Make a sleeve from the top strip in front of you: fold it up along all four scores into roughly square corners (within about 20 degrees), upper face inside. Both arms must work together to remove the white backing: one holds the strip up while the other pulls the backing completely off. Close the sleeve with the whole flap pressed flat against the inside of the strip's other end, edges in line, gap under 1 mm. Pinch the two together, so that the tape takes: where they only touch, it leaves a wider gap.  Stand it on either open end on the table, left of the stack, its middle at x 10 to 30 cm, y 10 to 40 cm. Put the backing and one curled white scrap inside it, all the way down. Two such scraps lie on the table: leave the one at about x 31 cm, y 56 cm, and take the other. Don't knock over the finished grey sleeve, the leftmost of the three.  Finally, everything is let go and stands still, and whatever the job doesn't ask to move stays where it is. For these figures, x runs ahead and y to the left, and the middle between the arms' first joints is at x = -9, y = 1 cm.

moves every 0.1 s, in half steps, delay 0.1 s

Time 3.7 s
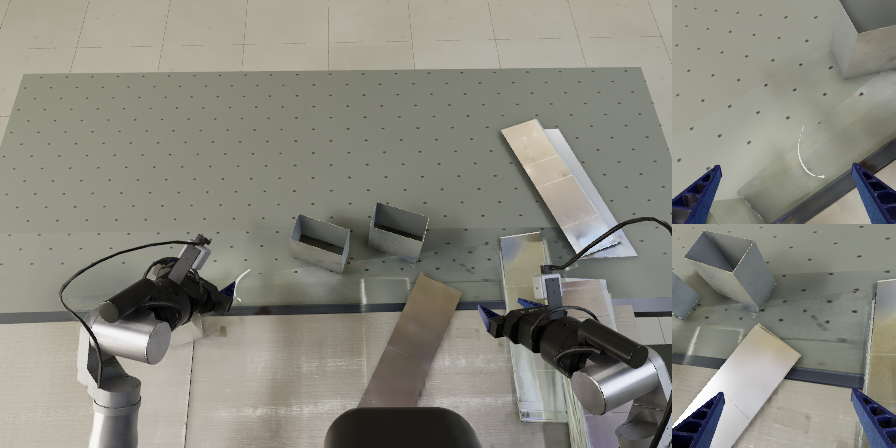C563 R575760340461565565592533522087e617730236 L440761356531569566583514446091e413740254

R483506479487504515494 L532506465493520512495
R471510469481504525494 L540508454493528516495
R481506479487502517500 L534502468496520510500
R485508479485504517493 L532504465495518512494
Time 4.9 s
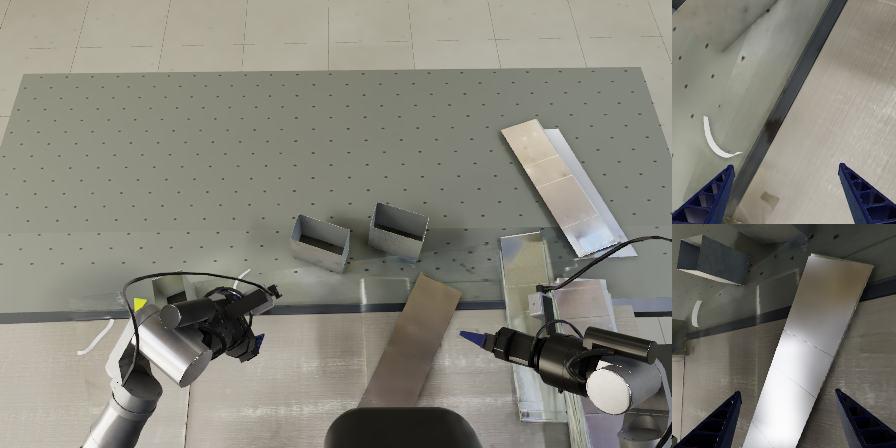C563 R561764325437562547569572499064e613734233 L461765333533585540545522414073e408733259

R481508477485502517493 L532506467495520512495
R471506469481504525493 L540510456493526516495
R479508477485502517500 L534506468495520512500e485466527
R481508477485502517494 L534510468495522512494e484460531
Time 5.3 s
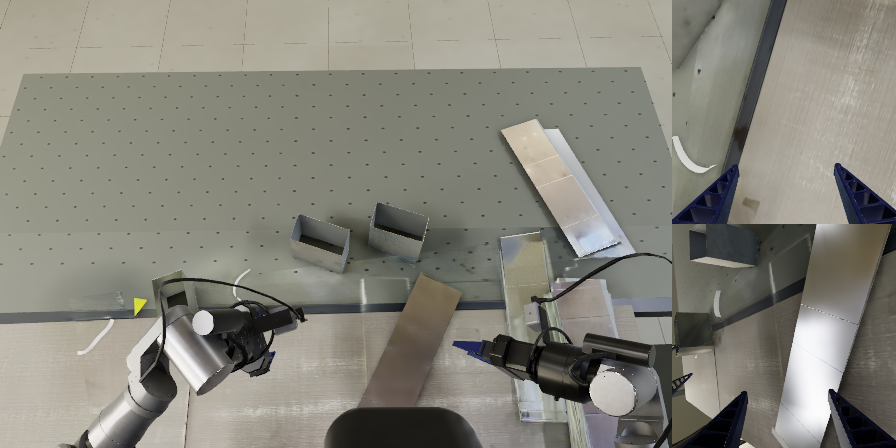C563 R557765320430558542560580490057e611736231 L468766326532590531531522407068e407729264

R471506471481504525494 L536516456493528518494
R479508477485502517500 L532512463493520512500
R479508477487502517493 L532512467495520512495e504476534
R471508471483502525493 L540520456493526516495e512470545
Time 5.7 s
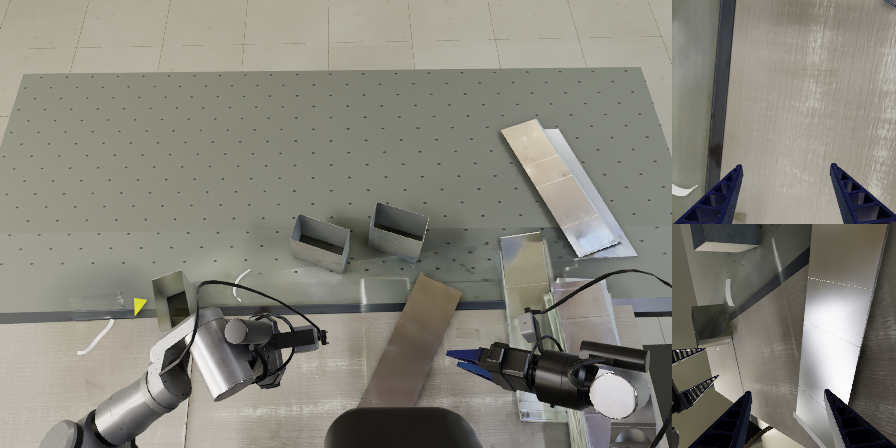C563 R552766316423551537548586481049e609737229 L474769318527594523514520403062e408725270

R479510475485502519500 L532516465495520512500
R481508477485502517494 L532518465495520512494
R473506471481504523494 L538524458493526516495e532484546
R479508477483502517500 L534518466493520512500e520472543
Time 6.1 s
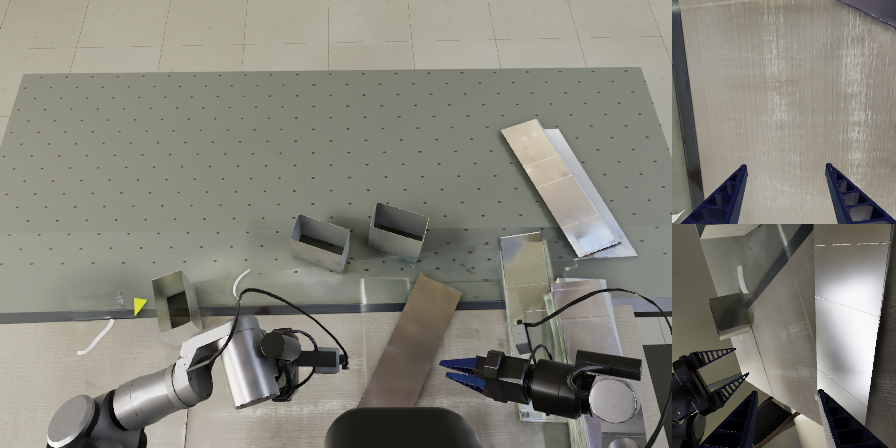C563 R547767310416543533533589469041e606739227 L482773310521597515495516401055e412722278

R490504490494500508500 L528518467495520512495
L536524458493526516495
L532520465493520512500e538484540
L527518471495518512494e536474540
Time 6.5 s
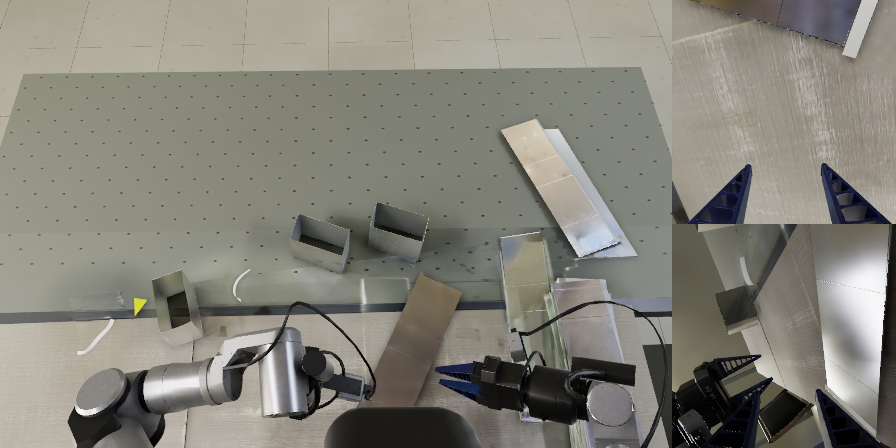C563 R546768309415541532531589466040e605740226 L489777302514599508480511403050e420720285

L526520469495520514494
L530520463493520512500
L515512481498512508500e527476527
L513508487498510506495e521464529
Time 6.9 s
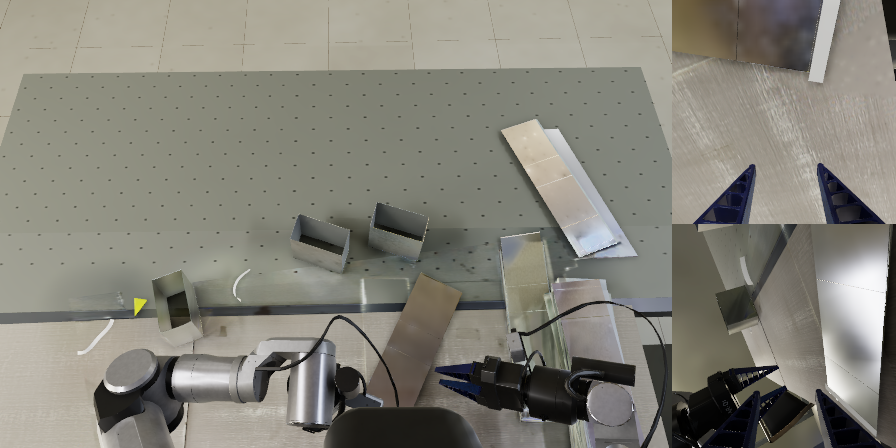C563 R546768309415541532530589466040e605740226 L494781296508600503468506405045e428718291

L511508488498510508495
L515510485498510506500
L511508487498508506500e525476519
L508506490498506506500e521466521
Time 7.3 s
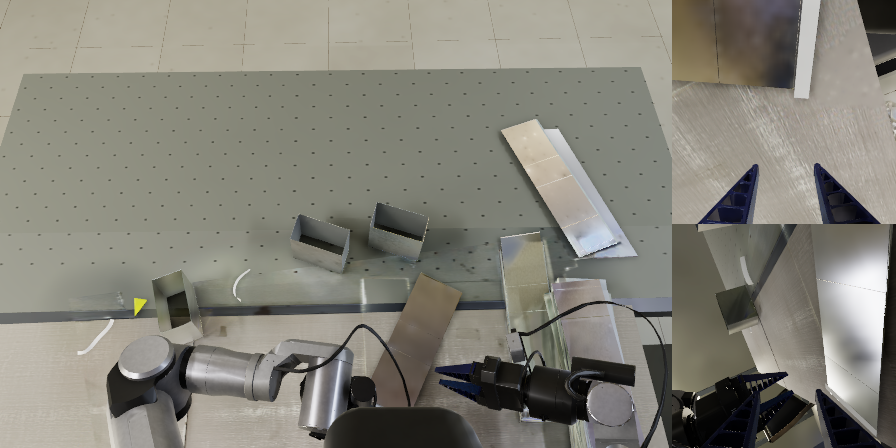C563 R546768309415541532530589466040e605740226 L496782293504600501462502408041e432714295

L506506494500506504500
L506506490500506504500
L508506490500506504500e519482513
L508506492500504504500e519474515
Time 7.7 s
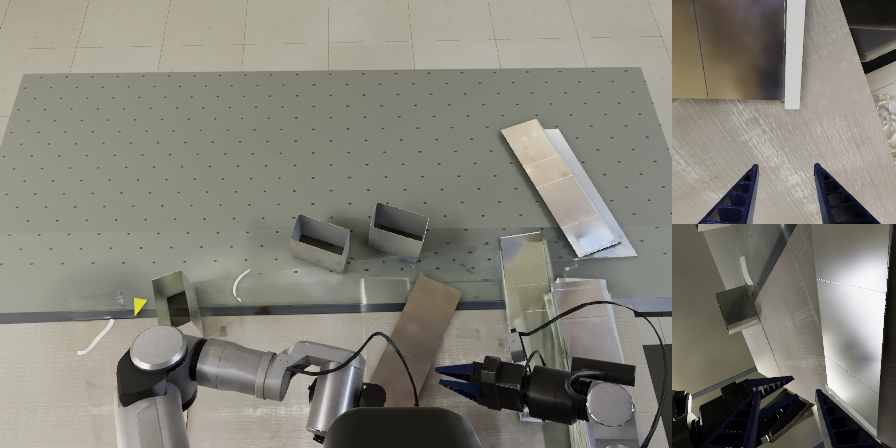C563 R546768309415541532530589466040e605740226 L498784291501600500458501409041e436711298

L502502498
hold
hold
hold
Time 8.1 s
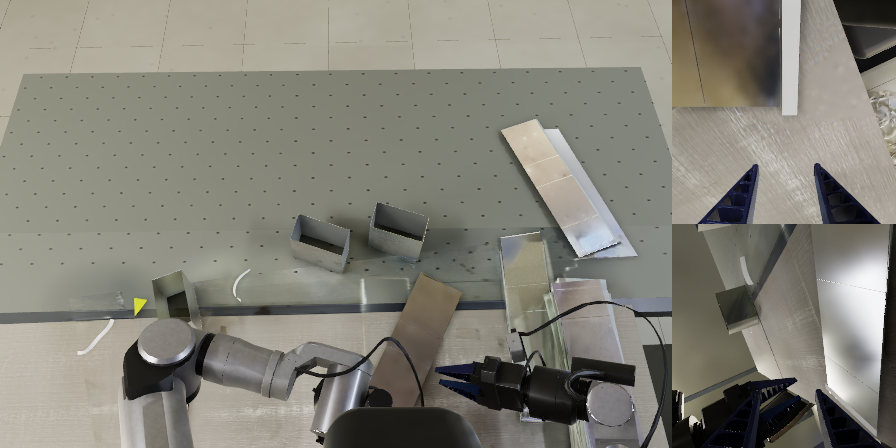C563 R546768309415541532530589466040e605740226 L498784291500600501457500410041e438709299

L510528492498502500487
L521556485498504500487
L515550483498502500493
L509534488
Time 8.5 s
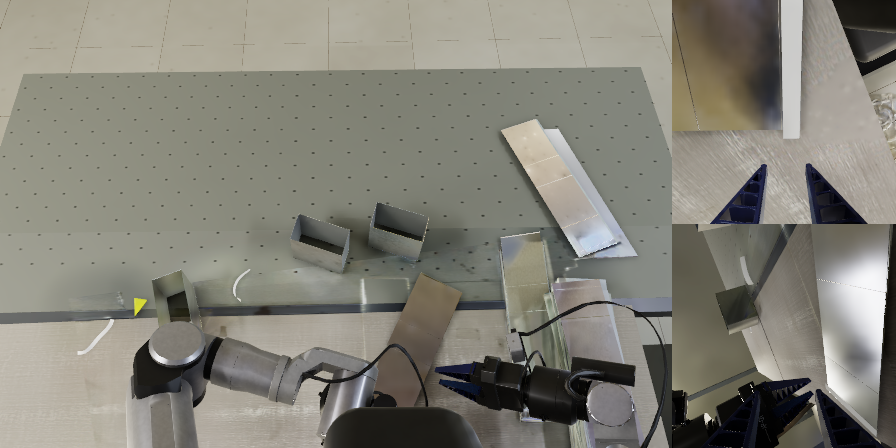C563 R546768309415541532530589466040e605740226 L501791289500600500455500411029e441712298

L508528494
L506522492
L504512494
L502506496500500500471e506494504
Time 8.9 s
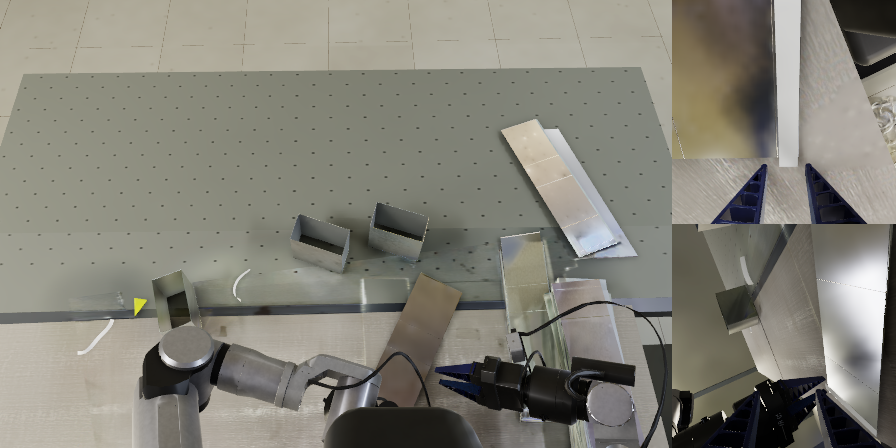C563 R546768309415541532530589466040e605740226 L503795289500600500455500410029e442714298

L500504498500500500471e504492504
L498502500500502502485
L498498504502500500491
L500496502500500500491
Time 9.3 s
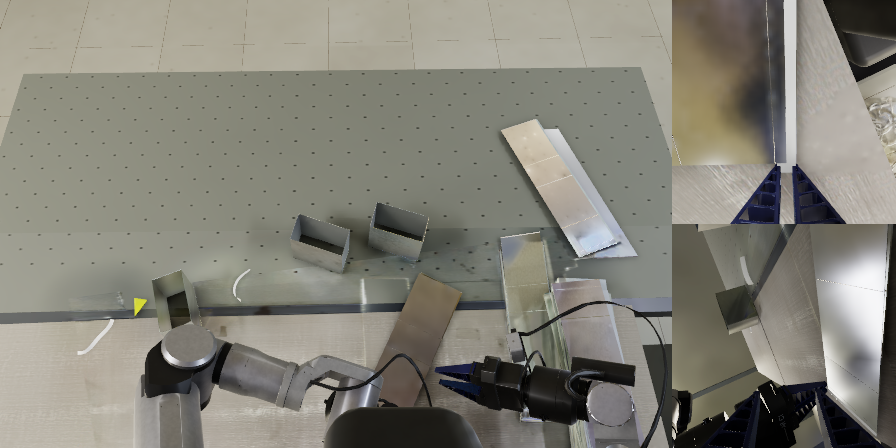C563 R546768309415541532530589466040e605740226 L503795288500600500455500410010e443713298

L500498500500500500491
R500502498 L502478502496500502491
R500504498 L502458502490500506491
R500506496500502500500 L506454508486500495491
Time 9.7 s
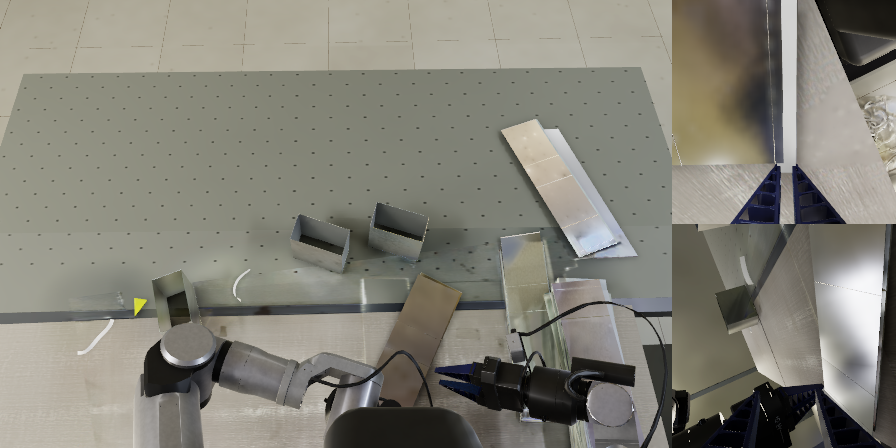C563 R546768308415541532530589466040e604740225 L502791288498600495455495411010e441712299

R500506496 L506462508483498487491
R500506496 L502468506481494481491
R500506498 L504472504479494477491
R500504500 L502484502487496485491
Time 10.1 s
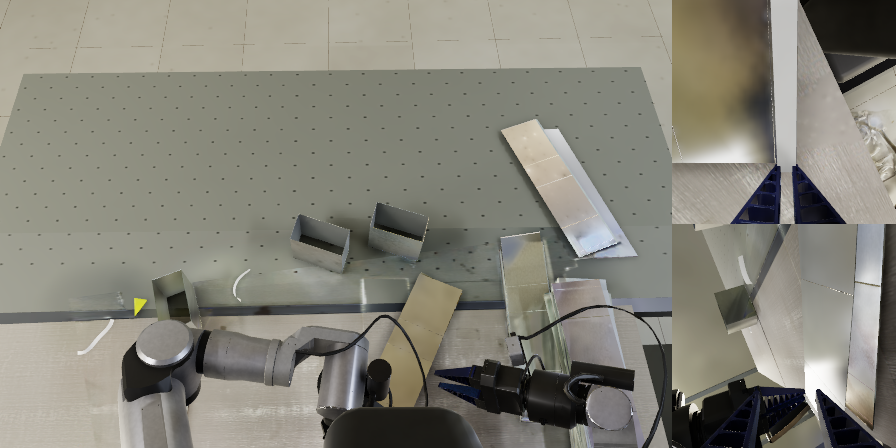C563 R545769307415541532530589466040e604740224 L503784288510598482455488411010e435709298

R500504500500502498500 L504486504489496487491
R500504498 L504482500485498483491
R500504498 L500484506487496485490
L500492502492496492491
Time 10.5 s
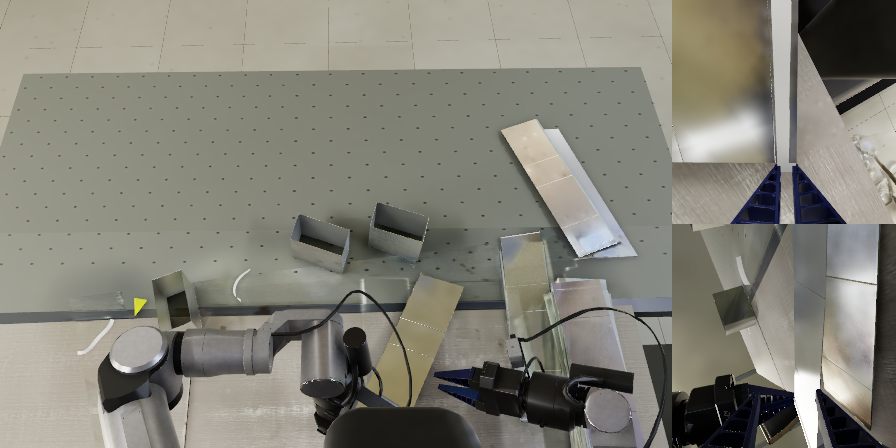C563 R545770307415541533530589466040e604740223 L503781289520594473455484412010e429709296

L502492502494496492490
L502488500490498490490
L502486502489498487491
L502486504489496487490
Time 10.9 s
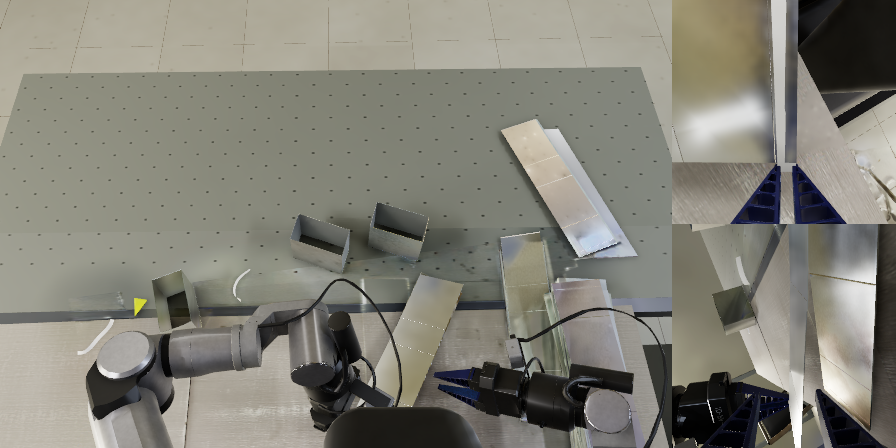C563 R545770307415541533530589466040e604740223 L504778289526591468455482412010e425709294

L500492504494496494490
hold
hold
hold
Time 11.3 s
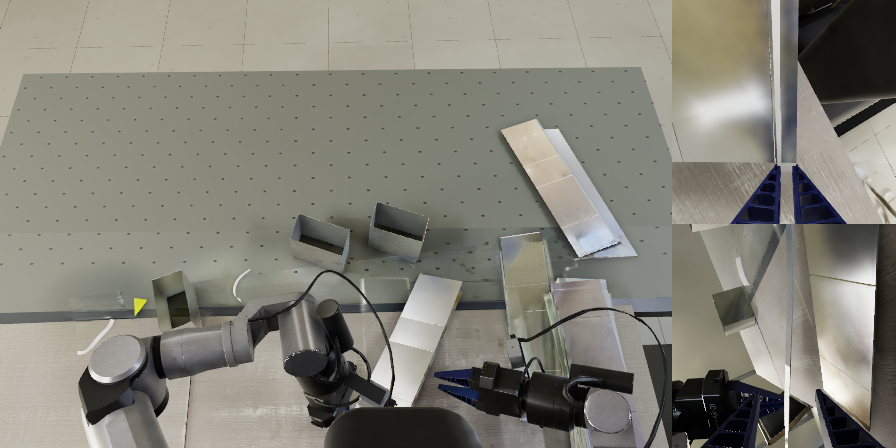C563 R545770307415542533530589466040e603741223 L504778289529589466456481412010e424709293

hold
R474512509500502500489
R449524520500502500489
R435526523500498502484
R437526523500498502489
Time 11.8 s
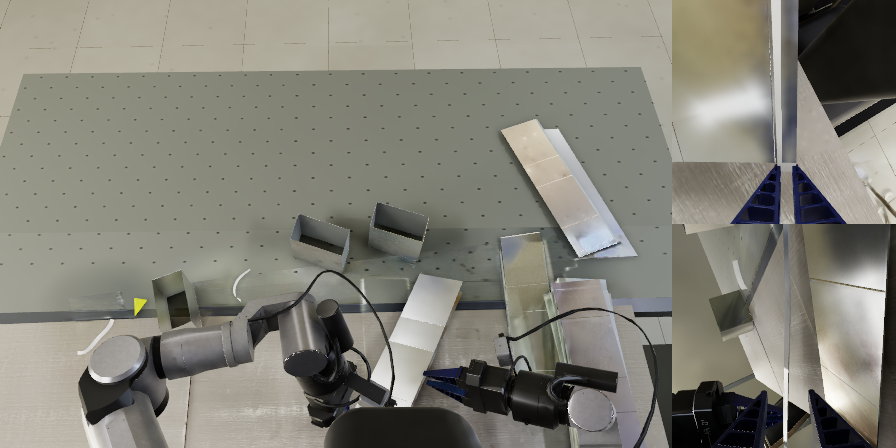C563 R538775310416542534530589466026e600743225 L504778289529589466456481412010e424709293

R463514512500500502474
R488502503500500500479
R500500502500500500492
hold
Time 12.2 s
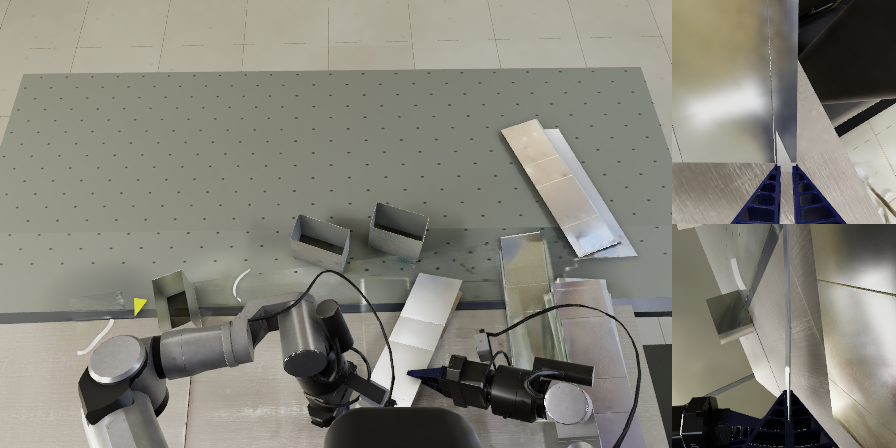C563 R533777312415541534530589465001e597745227 L504778289530589466456481412010e423709293

hold
hold
L500500498500500500519
L500500498500500500519
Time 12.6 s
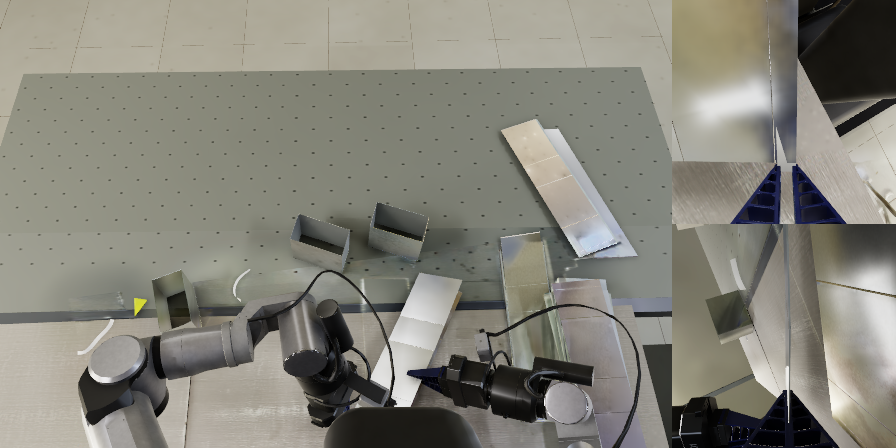C563 R533777312415541534530589465001e597745227 L504777289530589466456481412013e423709293

L500500500500500500514
hold
hold
hold
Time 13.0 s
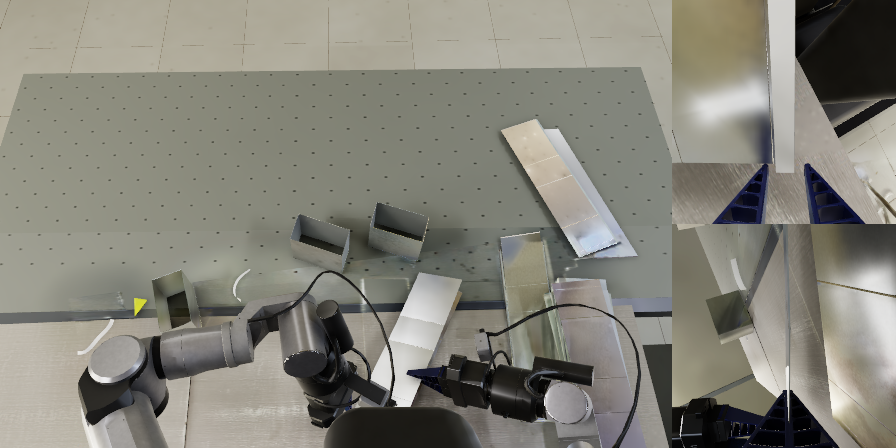C563 R533777312415541534530589465001e598745227 L504777289530589466456481412027e422709293

hold
R500480500 L475490513496498498500
R500462500 L449480524494494498500
R500466500 L453482526498492500500
R494460496496496504499 L479486519490484500500
R488446493492492508499 L493484518480476497500
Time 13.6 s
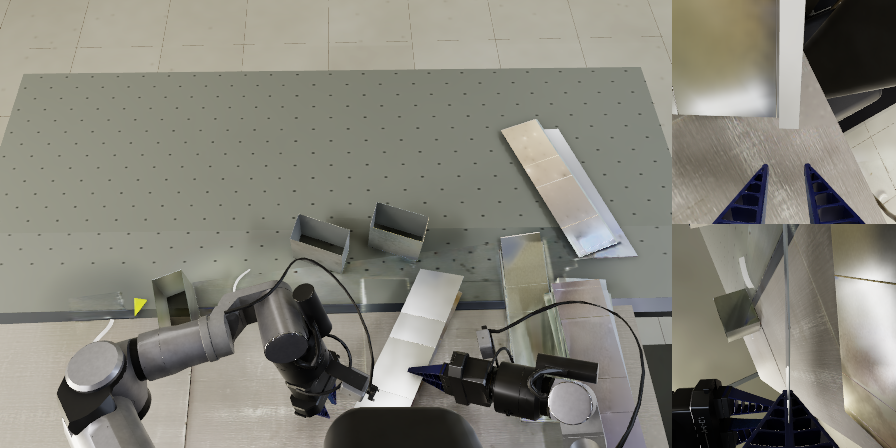C563 R532769311414540532528589464001e600744229 L497774293533587463461477411027e417707291

R484438495491490512499 L493486526478470497500
R482438495491490514499 L493486526478468497500
R482438495489490513499 L493486524478468497500
R482440495489488513499 L493486524478470495500
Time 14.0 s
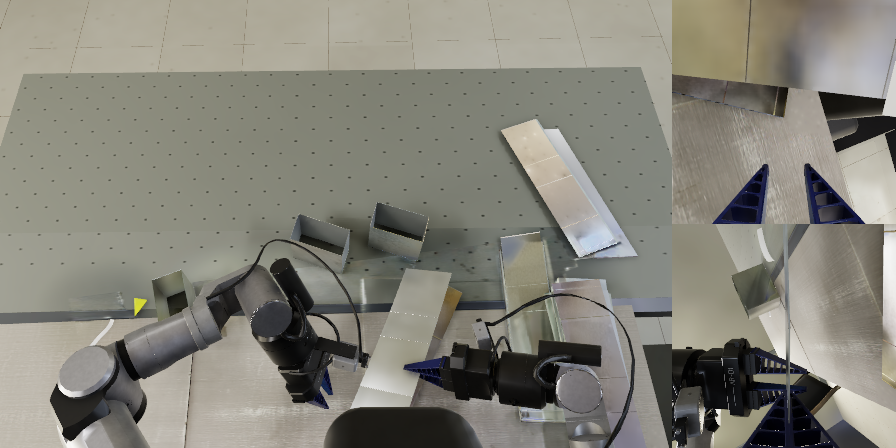C563 R528756310409534523522588459001e602743235 L496771298544580458481463409027e415707289

R482442495487488513499 L493486524478470495506
R482444495487488513499 L493486524478470497506
R478446495487488515499 L493484524478470497500
R476448495485486517499 L493484524476470497500
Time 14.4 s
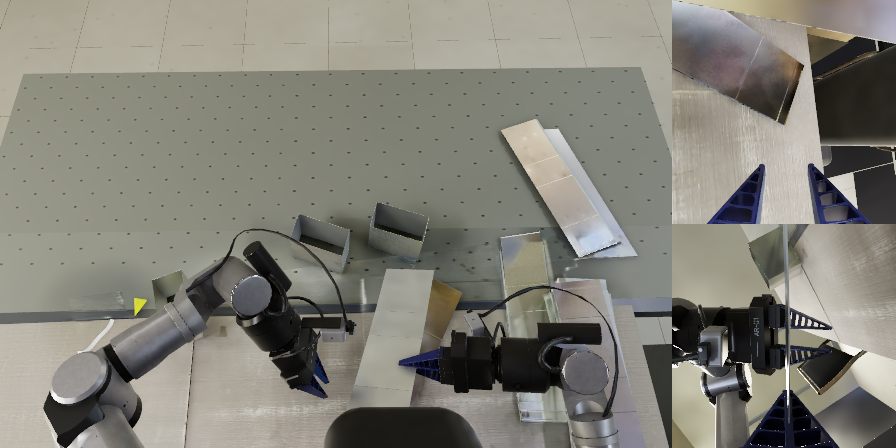C563 R524744309404525512517586452001e602743243 L495767302556571457498449414032e413708287

R476448495483486517499 L493486524476470497500e495516488
R474450495483486517499 L493486524476470497500e495516488
R474450495485486519499 L497484522476470495500
R472452495485486519499 L495486524476472495500
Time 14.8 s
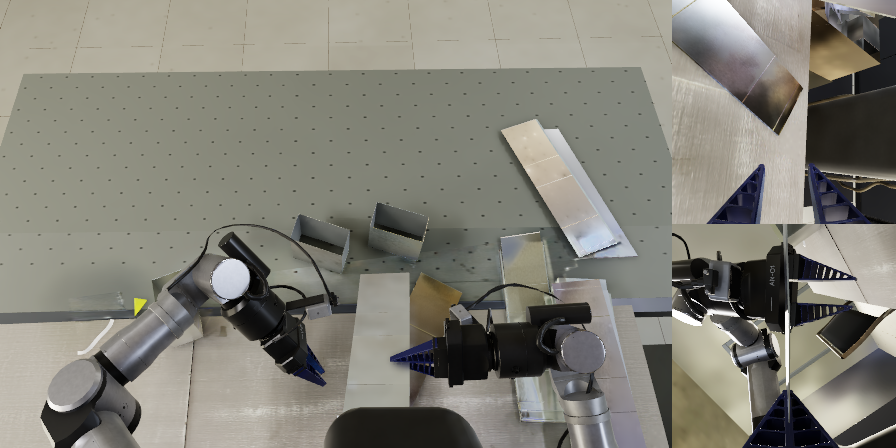C563 R519733308401513500511582444001e600743251 L494764307567562459514435426033e412710285

R472452495483484519499 L493486524476472495505
R474452495483484519499 L493486524474474495505
R484472497489492512499 L493486524474474495500
R494494500 L495486524474474495500
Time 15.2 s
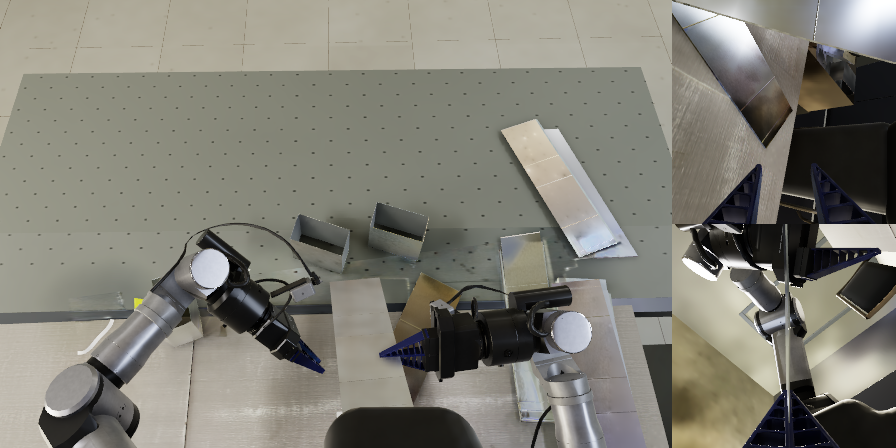C563 R515725307400500490507577436001e597743257 L492761312577552462524422443037e411712284

L495486524474476495500
L493486524472476495500
L495484522472476495500
L493486522472476495500
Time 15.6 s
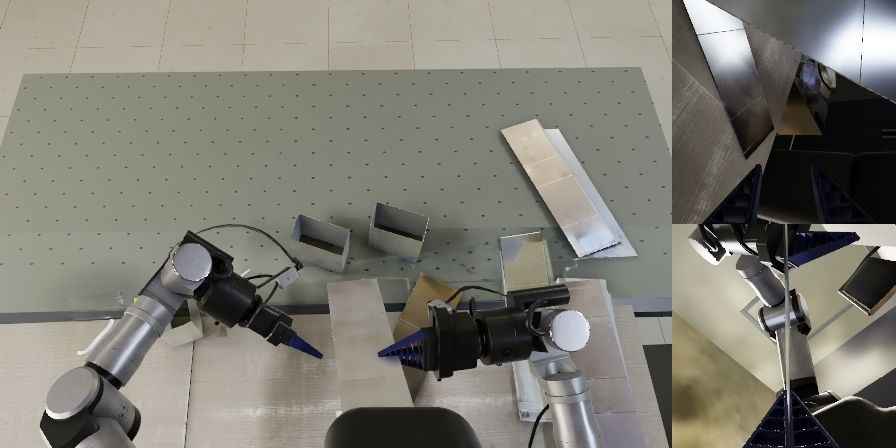C563 R515725307400500490506577436001e597743257 L491757317585542468530411464037e411713283

L495486522472478493505
L493486522470478493505
L495484524470478493500
L495486524470480491500
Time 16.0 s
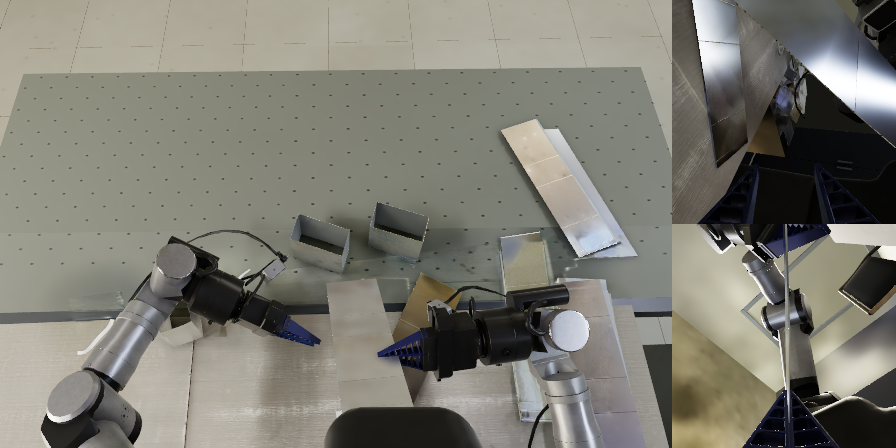C563 R515725307400500490506577436001e597743257 L490754321592531475529405489041e411715282

L495486522470480491500
L493486522470480491500
L493486524470480491500
L495486524468482490500
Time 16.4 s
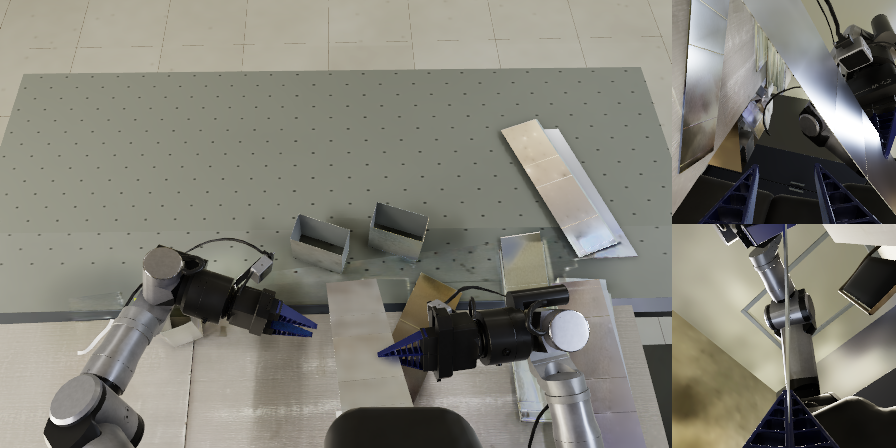C563 R515725307400500490506577436001e597743257 L489751326597519483522403514041e411717281

L495486522468482490505
L495486522470482491505e499520484
L493486522470480491505e497520482
L495484524471480489500
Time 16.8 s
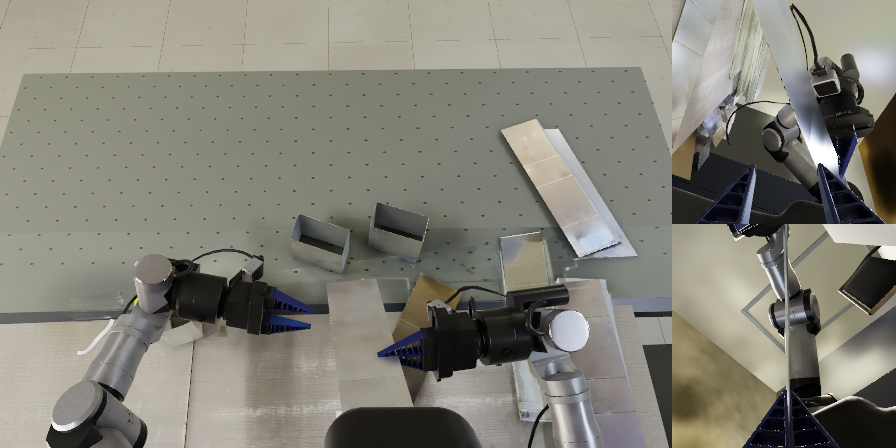C563 R515725307400500490506577436001e597743257 L488748331599510493512408538046e411720279

L495490512482490493500
L498492510486492495500
L497488514482488493500
L497490512482488493500
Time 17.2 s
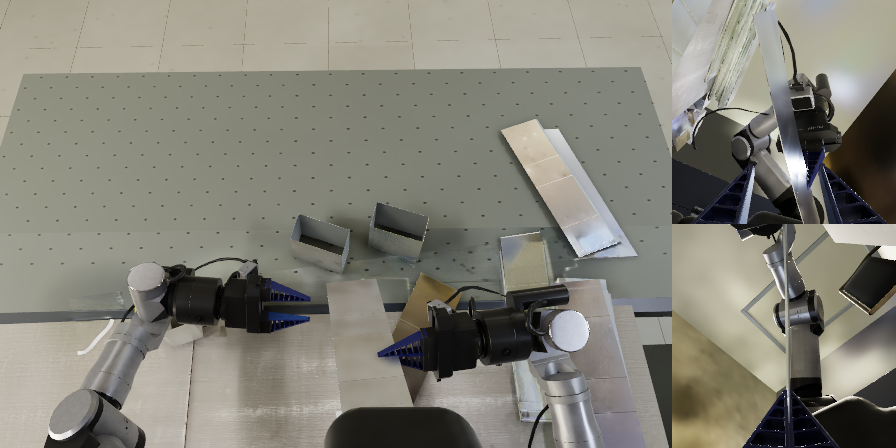C563 R515725307400500490506577436001e597743257 L487745334600505501503414551047e410722276

L498496504490494496500
L498496506490496498500
L498492510486492495500
L498492510484490495500
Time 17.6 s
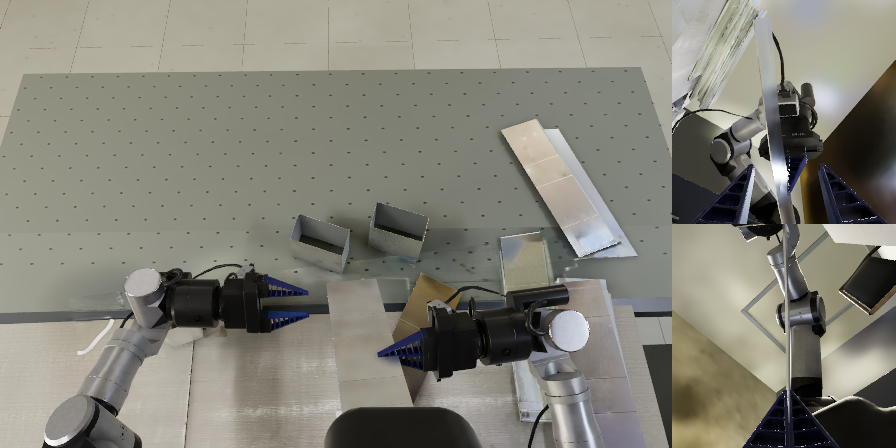C563 R515725307400500490506577436001e597743257 L486744336600502506498419559047e409722274

L498492508484492495500
L500494504492496496500
hold
hold
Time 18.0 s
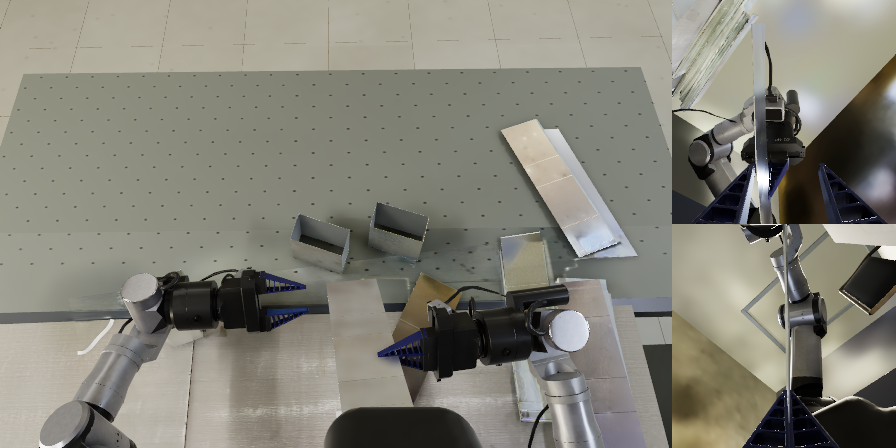C563 R515725307400500490506577436001e597743257 L486743337599500510493424564047e408723273

hold
hold
L525512489506500500490
L549528480510500502490
L543524480506500502493
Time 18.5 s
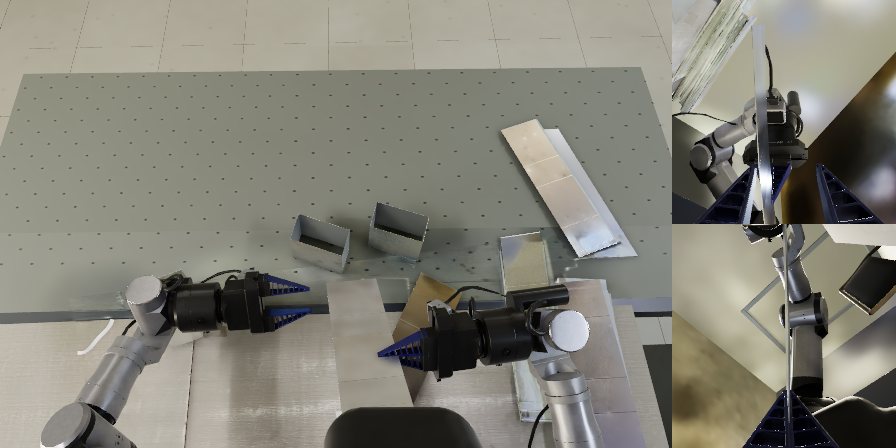C563 R515725307400500490506577436001e597743257 L491746336599500511494421561039e408724272

L535510490502500500493
L538506498500500500494
L546504500500502500492
L544500502500502500494
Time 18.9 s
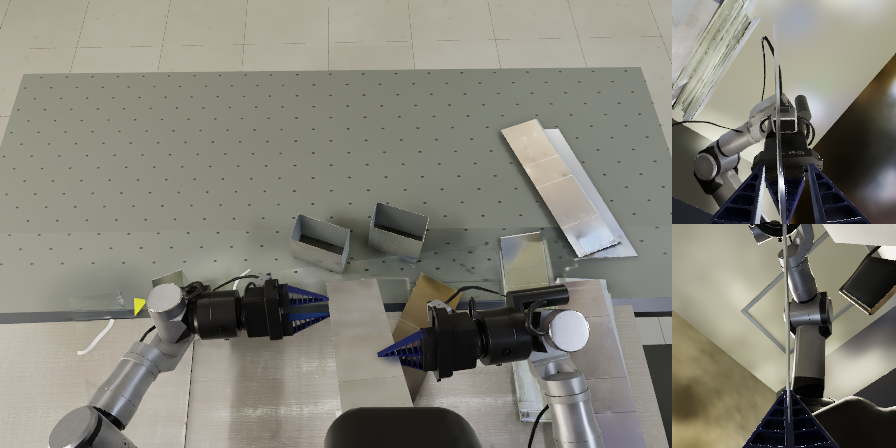C563 R515725307400500490506577436001e597743257 L498748335599500511493421560031e410726271

L526498501502502500469
L510500498500502500472
L502502498500500502486
hold
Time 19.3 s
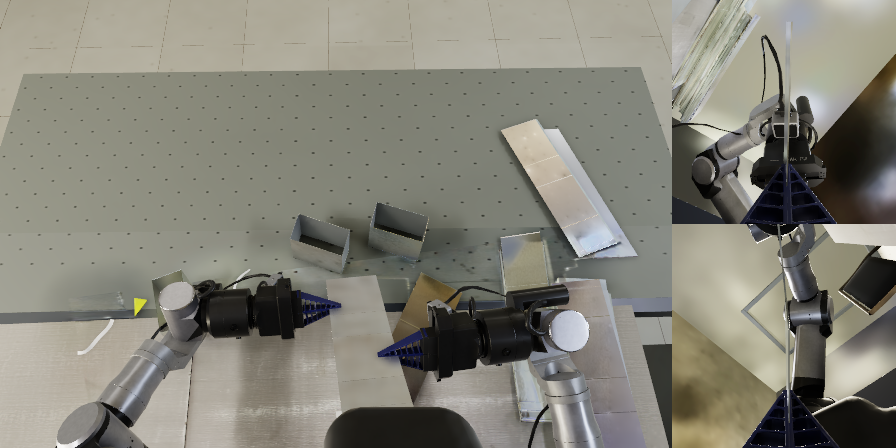C563 R515725307400500490506577436001e597743257 L501747335599500511494420560001e411727272

hold
hold
R500500500484500499499 L502506496512500501500
R500502500468500496499 L502510492524500501500
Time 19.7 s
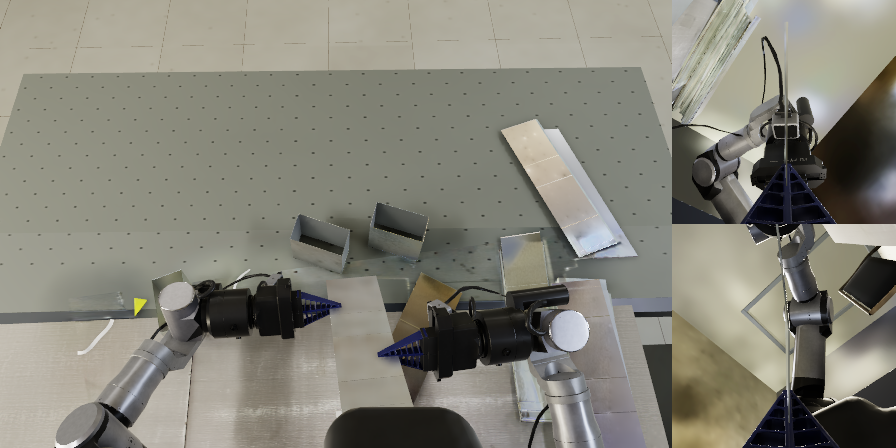C563 R515725307400500490506573432001e597743257 L502748335599501511494418557001e411727272

R500504500464498496499 L500510490526500501500
R500504500464498496499 L500508490526500503500
R500504502462500496499 L503508488528500503500
R500504500464500496499 L503506486528500503499e505518484
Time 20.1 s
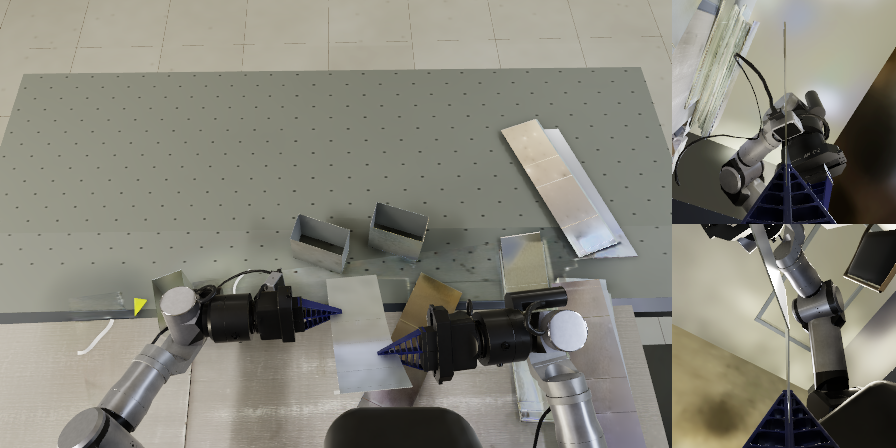C563 R514725308400500490508552415001e598742256 L502750333599501511496408540001e412729270

R500506500464500496499 L503506486528500503499
R500506500464498496499 L501502486530500501499
R500506500462498496499 L503500484528500501499
R500504500462500496499 L503500484528500501499
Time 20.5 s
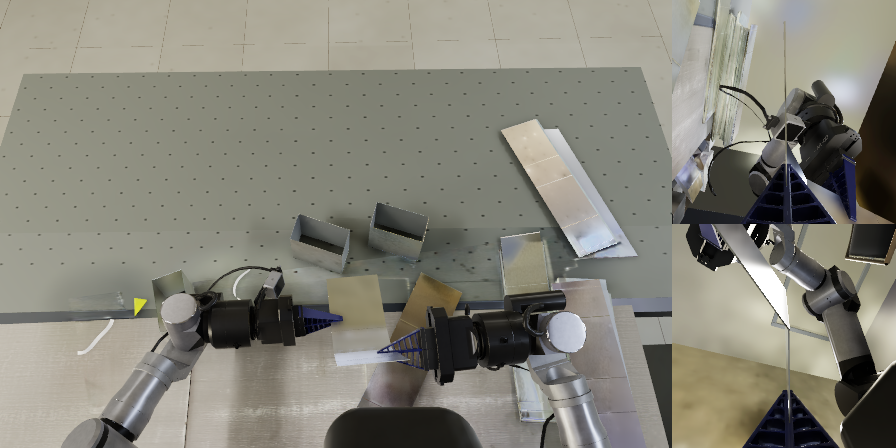C563 R514726308401500490510527404001e600741255 L502751330599500511498402520001e412732267

R500504500464500496499 L503500482528500503499
R500504500464500496499 L503498482528500503499
R500506500464500494499 L503496482528500503499
R500506500464498494499 L503494482528500501499
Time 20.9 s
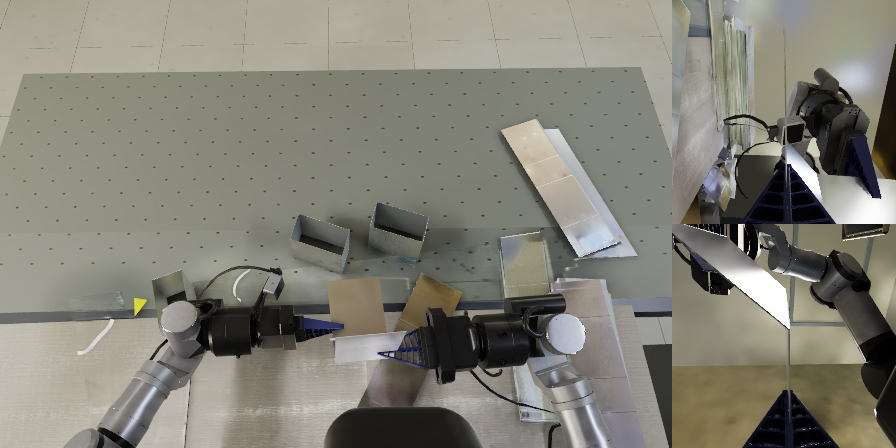C563 R515727309400500490510500400001e603740255 L503751326599500511501400500001e411733263

R500506500464498496499 L501494480528500501499
R500506500462500496499 L501494478528500503499
R500504500462500496499 L503492478528500503499
R500504500464500496499 L503490480528500503499
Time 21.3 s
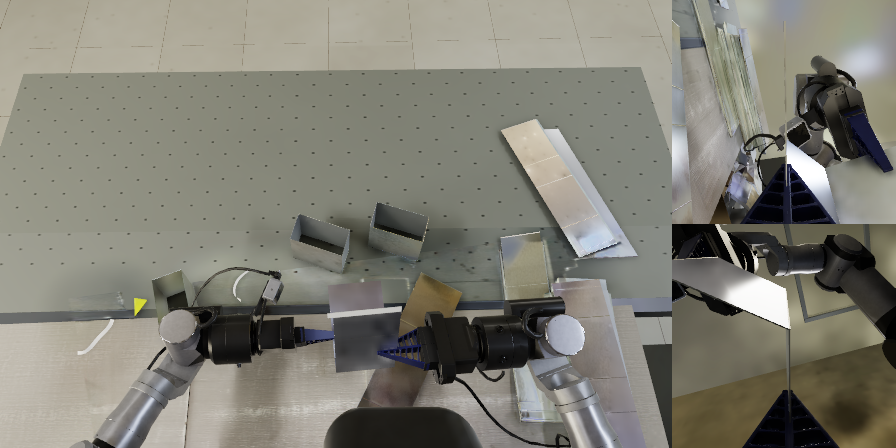C563 R515728309400500490509472404001e605738254 L503750322599500511502402479001e409734259

R500506500464500496499 L503490480528500503499
R500506500464498494499 L501488480528500503499
R500506500464498494499 L501486480528500501499
R500504500464500496499 L501486480530502503499e499508478
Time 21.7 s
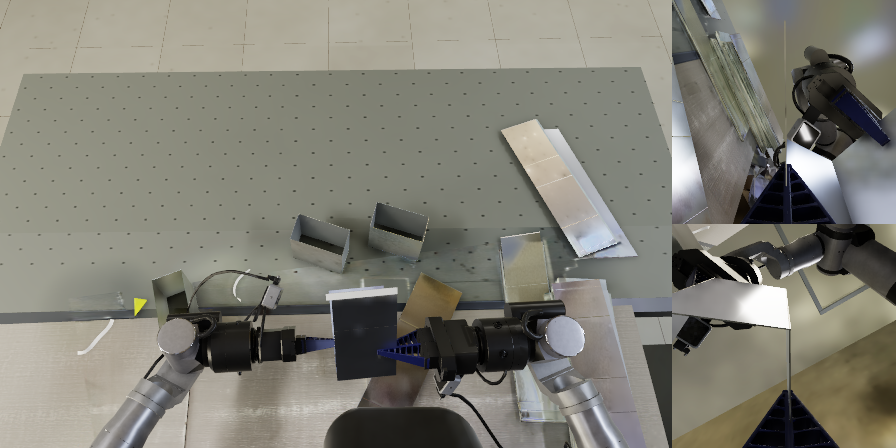C563 R515729309401500490509447416001e608737254 L504748318599500511504408460001e408735255

R500506500464500496499 L503486482530500503499
R500506500464498494499 L503482482528500501499
R500502500480500497499 L501490488516500501515
L500496496506500500515
